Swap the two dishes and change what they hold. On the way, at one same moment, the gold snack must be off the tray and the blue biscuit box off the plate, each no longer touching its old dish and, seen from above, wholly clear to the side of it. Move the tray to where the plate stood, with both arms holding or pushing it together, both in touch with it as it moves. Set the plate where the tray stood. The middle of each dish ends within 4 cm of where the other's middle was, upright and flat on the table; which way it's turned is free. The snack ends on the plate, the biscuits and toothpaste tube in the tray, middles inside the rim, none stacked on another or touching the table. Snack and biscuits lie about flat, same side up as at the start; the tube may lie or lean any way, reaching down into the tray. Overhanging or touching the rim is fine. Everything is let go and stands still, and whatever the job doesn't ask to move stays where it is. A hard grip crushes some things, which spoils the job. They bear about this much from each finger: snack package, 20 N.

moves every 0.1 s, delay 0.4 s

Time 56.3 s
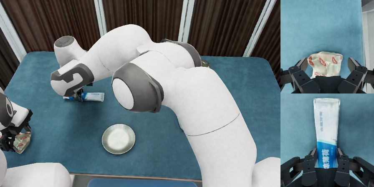C550 R422700415493599508503508400040e505586338 L375692356499600491474491404085e414541301

R503459496 L497493507496502504500
R503449495 L499491505498501503500
R504452493 L500488505499501503500
R504459492 L500487506499500503500
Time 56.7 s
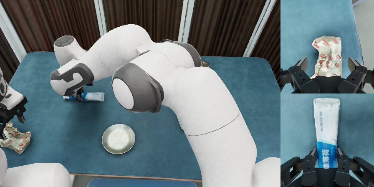C550 R423699415494600507503507400040e506585338 L369687362494598479466478408085e414542303

R505473491 L501488505
R506485490 L502490504
R506492490 L502493501
R506494490 L501496499
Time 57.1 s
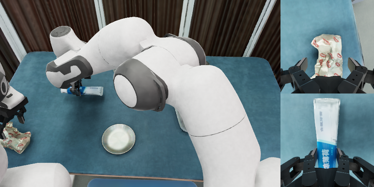C550 R422687416494599508502508400040e507581336 L368688362493597477465476409085e414543305

R505494490 L501499497
R504492491 L501501497
R504492492 L501502497
R503493495 L501502497
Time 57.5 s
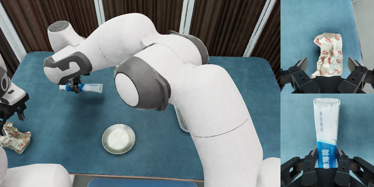C550 R423686416494600508502508400040e508579335 L368685364491597477466475409085e415542304

R503496497 L500502497
L500501498
hold
R498503502
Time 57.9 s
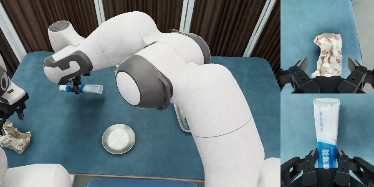C550 R423684414494600507502507400040e508578335 L369685364491597476466475409085e415542304

R497502502
R497501503
R497501503
R497501502
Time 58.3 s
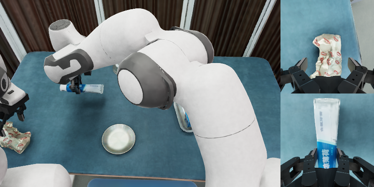C550 R424683413494600506503506400040e509576334 L369685363492597476466475409085e415542304

R498501502
R498502502
R498502502
R498502502 L496504499501499500500
